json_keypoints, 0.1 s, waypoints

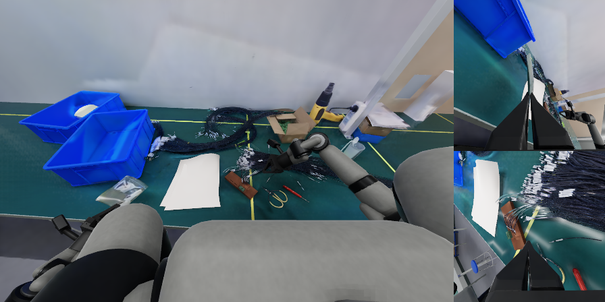R 442 -110 81, 11 57 -81, 35 -79 -51, 0. L 269 441 105, 98 -16 -13, 4 -48 88, 2. Base. Camera 63 58 601, 69 0 -72, 0 -100 0
{"right": {"points": [429.6, -178.6, 178.9, 438.8, -101.7, 86.6, 445.7, -117.5, 76.4]}, "left": {"points": [151.6, 460.3, 120.4, 269.4, 435.7, 114.6, 268.6, 446.5, 95.1]}, "base": [0.0, 0.0, 0.000]}

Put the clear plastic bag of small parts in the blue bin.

{"right": {"points": [431.5, -183.3, 179.4, 440.6, -106.5, 87.2, 447.5, -122.2, 76.9]}, "left": {"points": [161.1, 463.9, 142.5, 278.9, 441.6, 131.3, 278.0, 453.6, 115.3]}, "base": [0.0, 0.0, 0.001]}
